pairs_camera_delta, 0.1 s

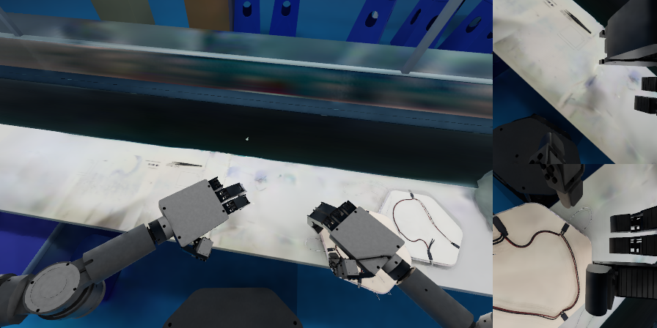R 217 203 525, -9 53 84, 11 85 -52, 51, tips -59 -61 140, -72 -120 139, -47 -138 137, -5 -90 65. L -81 145 495, -13 59 80, 46 -68 57, 124, tips -62 48 146, -90 184 128, -71 215 121, -11 105 32. Camera 623, 1 -56 -83

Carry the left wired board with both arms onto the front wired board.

R: position x=-22 y=+14 z=+11 rotation rx=-0.5 ry=-1.4 rz=-2.4 grip=-2 thumb thumb_x=+0 thumb_y=-1 thumb_z=-1 ring ring_x=+0 ring_y=+0 ring_z=+0 | L: position x=+0 y=+3 z=+0 rotation rx=-0.6 ry=+0.3 rz=-0.2 grip=+1 thumb thumb_x=+0 thumb_y=+0 thumb_z=+0 index index_x=+0 index_y=+0 index_z=+0 middle middle_x=+0 middle_y=+0 middle_z=+0 ring ring_x=+0 ring_y=+0 ring_z=+0
